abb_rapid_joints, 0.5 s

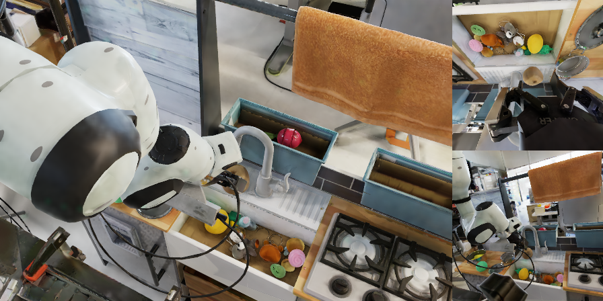R joints -14 53 15 -114 29 199 -38, 664 -39 98, 50 0 -87, 0 100 0, 89. Camera 150 -336 921, 56 31 -77, 48 -88 0
MoveAbsJ [-13.6,52.8,15.4,-114.3,28.7,199.0,-37.9], vmax, fine, tool0;
g_MoveTo 88.6;

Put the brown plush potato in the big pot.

MoveAbsJ [-13.5,54.9,14.5,-110.5,28.5,197.2,-38.3], vmax, fine, tool0;
